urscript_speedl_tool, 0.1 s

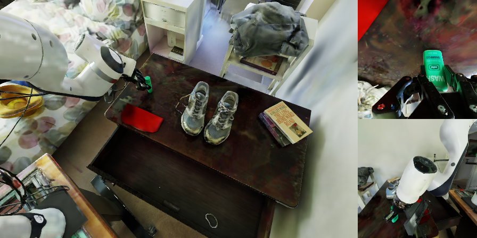R -150 654 531, 49 85 19, -36 0 93, 38. Camera 709, 1 89 46, 100 -1 0

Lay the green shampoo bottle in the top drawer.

speedl(in_tool([0.001, -0.141, -0.164, 0.06, 0.63, 0.29]), a=5)
rq_move(254)
